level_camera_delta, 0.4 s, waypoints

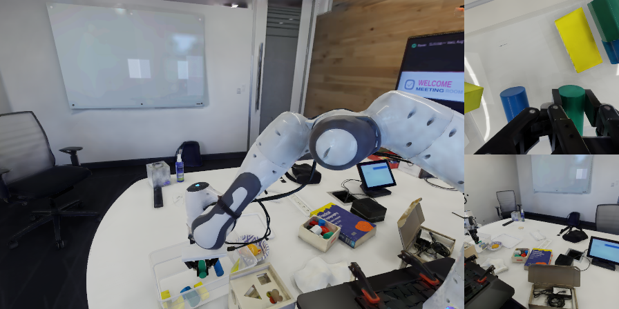R -85 686 608, 4 100 -3, -99 4 -16, 29. Camera 720, 1 36 93, 100 -3 0

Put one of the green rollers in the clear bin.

R502501497499500499471
